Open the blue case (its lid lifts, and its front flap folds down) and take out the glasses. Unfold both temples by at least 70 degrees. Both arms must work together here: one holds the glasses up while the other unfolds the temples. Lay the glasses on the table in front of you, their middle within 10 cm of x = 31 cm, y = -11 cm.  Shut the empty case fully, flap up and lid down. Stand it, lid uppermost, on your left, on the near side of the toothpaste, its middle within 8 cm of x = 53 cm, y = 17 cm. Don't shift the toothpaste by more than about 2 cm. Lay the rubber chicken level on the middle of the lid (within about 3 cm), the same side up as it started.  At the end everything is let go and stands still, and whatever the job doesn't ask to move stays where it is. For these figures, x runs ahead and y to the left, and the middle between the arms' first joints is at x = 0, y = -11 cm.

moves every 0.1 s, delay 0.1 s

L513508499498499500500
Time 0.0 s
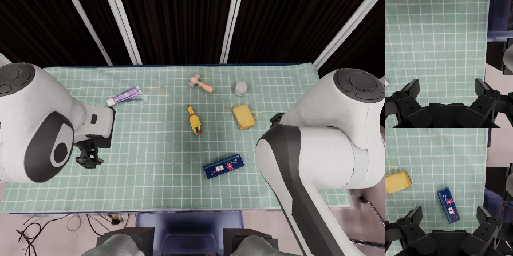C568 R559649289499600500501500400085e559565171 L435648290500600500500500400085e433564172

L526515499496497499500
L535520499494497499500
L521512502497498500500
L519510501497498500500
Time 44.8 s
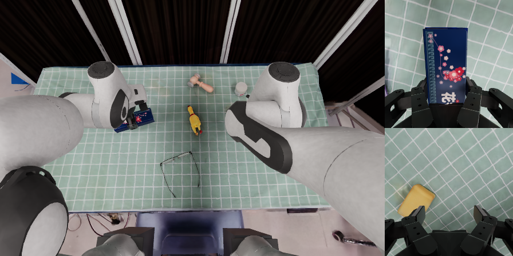C568 R552684321500600500440500420076e557557222 L438699334500600500531500405050e436563243

R479505514501509500500 L482513513
R469509517500509500500 L471517517500501500490
R469510518500509500500 L480525512
R475507517500509500500 L496531505
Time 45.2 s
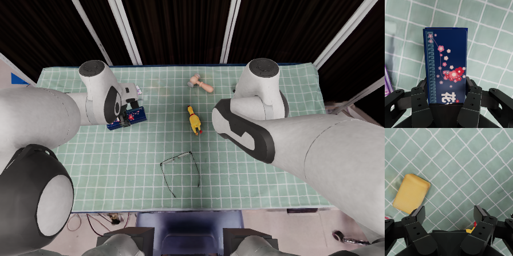C568 R542687326500600500431500428076e556559229 L429705338500600500531500405050e435567250

R474507517500509500500 L504537502
R482505510500505500500 L500524503
R482506511500506500500 L498508504
R478506513500509500500 L499498504
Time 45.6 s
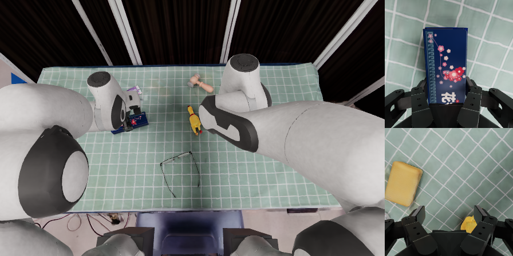C568 R532690332500600500423500436076e554562237 L429717338499600500530500405050e435572258

R468508518500509500500 L500501501
R468510517500509500500 L500503501
R473508517500510500500 L500503502
R473507517500509500500 L500502503
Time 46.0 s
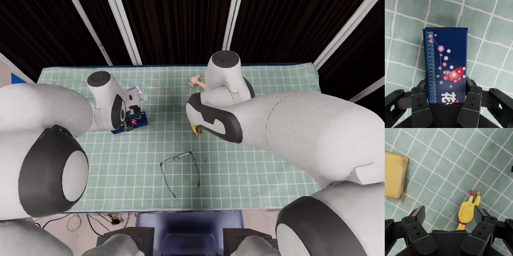C568 R520693338500600500415500447076e551565244 L429717338500600500530500405050e435572258

R472512516500509499500 L499501503
R474516515500510499500 L499500503
R478518514500509500500 L499500503
R487510510500506500500 L500500502
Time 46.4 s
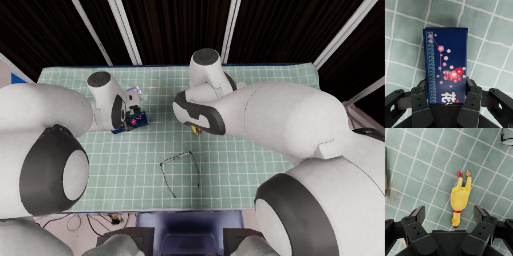C568 R509698343500600500409500459076e547570252 L429718339500600500530500405050e435573258

R493509507500505500500
R493509505500504500500
R490513505500504500500
R492512506500504500500
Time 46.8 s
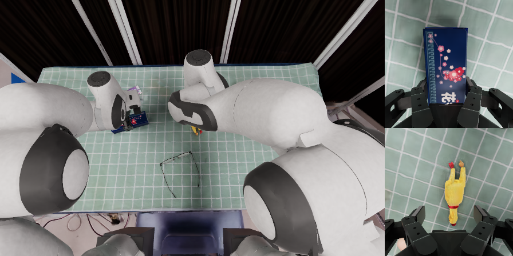C568 R505703346500600499406500466076e545574257 L429718339500600500530500405050e435573258

R495507505
R496505504501502500500
R496505503500502500500
R496506502500502500500
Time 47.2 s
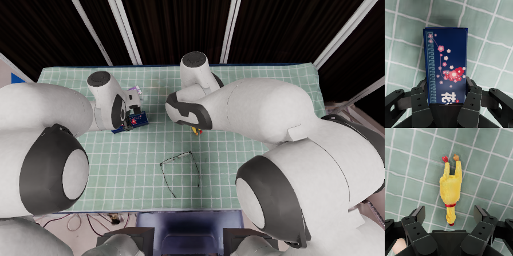C568 R502706347500600500405500470076e543577259 L429718339500600500530500405050e435573258

R496506503500502501500
R497505503500502500500
R498502502
hold
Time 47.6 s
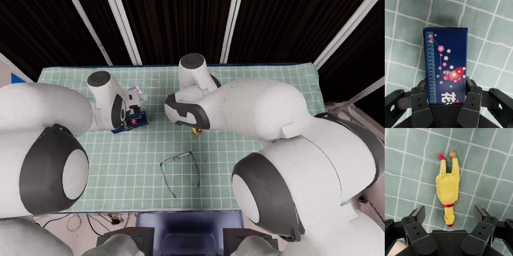C568 R501708348500600500404500472076e542578261 L429718339500600500530500405050e435573258

hold
hold
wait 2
L500500500500500500522
L500500500500500500522
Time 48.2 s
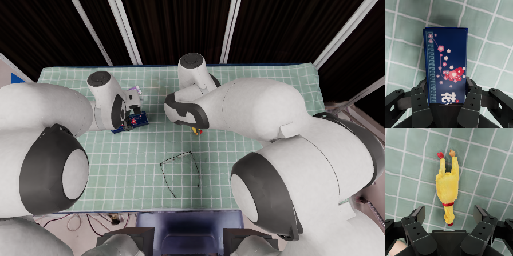C568 R501708348501600500404500472076e542578261 L429718339500600500530500405050e435573258

L500500500500500500522
L500500500500500500515
L500500500500500500506
hold
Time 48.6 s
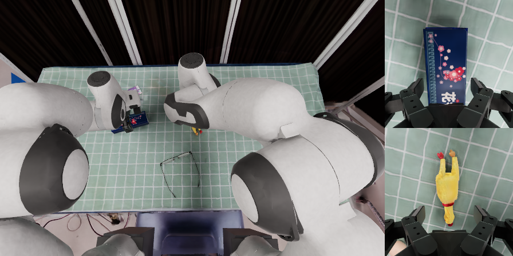C568 R501708348501600499404500473076e542578261 L429718339500600500530500405072e435572258

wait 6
R502502496 L499485500
R504504492 L498470499
R505506490501499501500 L498461498
R505505490 L488468490
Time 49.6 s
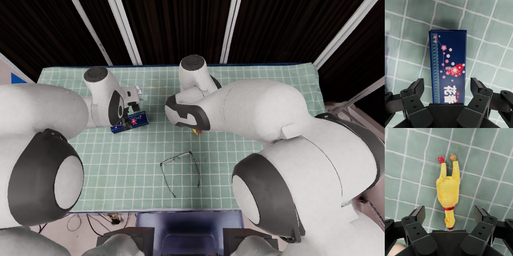C568 R502709346500600499404500472076e542578260 L429710340500600500530500405071e434570254

R505505490 L479479486
R504504491500499500500 L474483485
R501507496 L474483485
R500509499 L475485483
